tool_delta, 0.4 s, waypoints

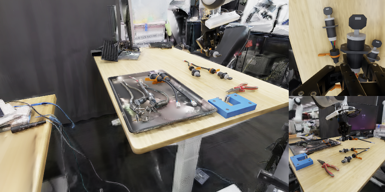R 330 209 824, 23 97 8, -94 24 -23, 27. Camera 346, -1 48 88, 100 3 0

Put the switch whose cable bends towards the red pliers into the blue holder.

R659559479486499489473
